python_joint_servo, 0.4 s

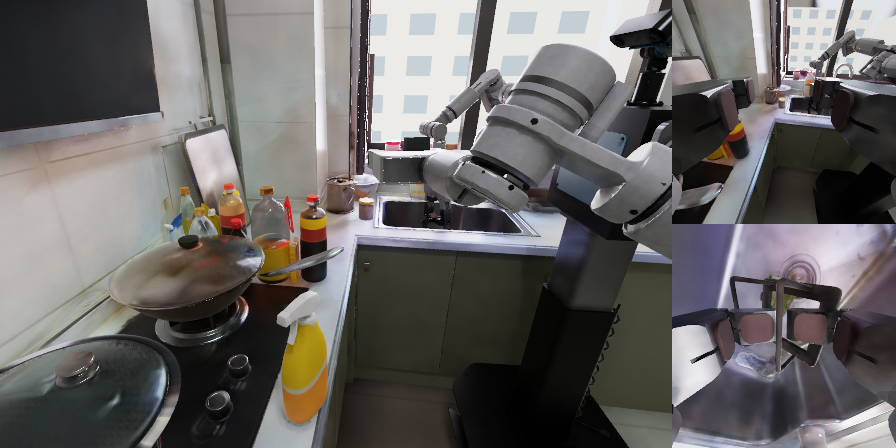R joints 29 22 113 97 -82 55 -7, 288 -603 145, -9 -4 -100, 42 -91 0, 0. L joints -149 -42 132 -89 -136 63 58, 559 135 621, 9 -99 -14, -100 -9 -1, 101. Camera 636 881 767, 8 -92 -38, -100 -9 0
right.servo_j([0.515, 0.392, 1.966, 1.695, -1.435, 0.964, -0.119])
right.gripper.move(0.000)
left.servo_j([-2.602, -0.736, 2.297, -1.556, -2.370, 1.107, 1.019])
left.gripper.move(0.101)

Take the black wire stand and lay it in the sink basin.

right.servo_j([0.528, 0.378, 1.956, 1.712, -1.454, 0.958, -0.111])
left.servo_j([-2.598, -0.739, 2.305, -1.559, -2.366, 1.106, 1.017])
